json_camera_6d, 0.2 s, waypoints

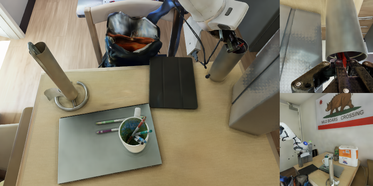R 331 -157 613, 70 33 63, 2 -90 45, 10. Camera 667, -1 -45 -89
{"arm": {"position": [0.331, -0.157, 0.613], "rotation": [-0.709, 0.302, 0.637, 0.019, -0.895, 0.445], "gripper": 0.010}}

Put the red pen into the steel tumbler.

{"arm": {"position": [0.335, -0.156, 0.613], "rotation": [-0.713, 0.304, 0.632, 0.019, -0.892, 0.451], "gripper": 0.025}}
